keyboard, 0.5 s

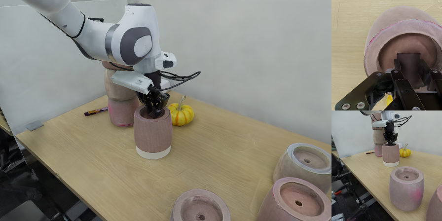R -42 400 639, 7 100 7, -79 1 61, 31. Camera 556, 0 52 85, 100 0 0

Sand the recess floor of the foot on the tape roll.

> a5 r2 s8 x31
